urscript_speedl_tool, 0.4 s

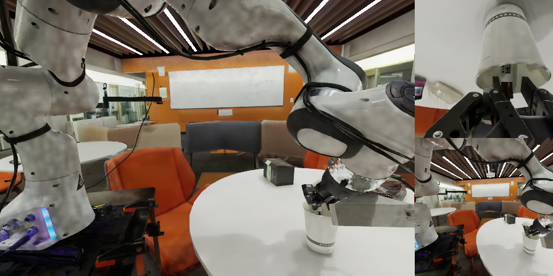R 281 269 475, 7 77 64, -99 1 11, 32. Camera 385, -1 18 98, 100 4 0

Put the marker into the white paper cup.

speedl(in_tool([-0.049, -0.003, -0.171, -0.01, 0.00, -0.01]), a=5)
rq_move(48)
